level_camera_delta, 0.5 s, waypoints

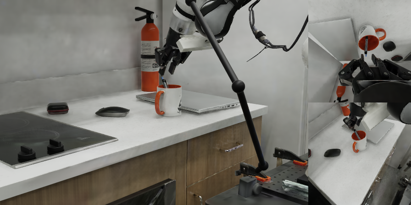R 43 169 1398, -26 86 44, -83 3 -55, 33. Camera 316, 0 20 98, 100 0 0

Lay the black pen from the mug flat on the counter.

R492531514500506504499
